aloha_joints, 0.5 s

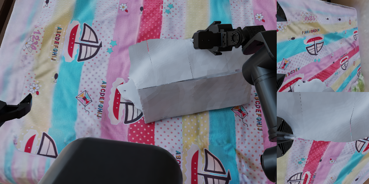R joints -47 -28 35 -61 30 -10 59, 644 -181 208, 42 45 -79, 83 15 54, 9. L joints 23 15 31 -153 4 70 -41, 376 338 291, 80 -21 -56, -27 -96 -2, 94. Camera 48 -34 1083, 40 4 -91, 9 -100 0
[0.403, 0.265, 0.538, -2.665, 0.064, 1.220, -0.708, 1.00, -0.818, -0.488, 0.605, -1.070, 0.526, -0.168, 1.038, 0.10]

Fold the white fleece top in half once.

[0.403, 0.265, 0.538, -2.665, 0.064, 1.220, -0.708, 1.00, -0.884, -0.412, 0.653, -0.853, 0.572, -0.239, 0.936, 0.00]
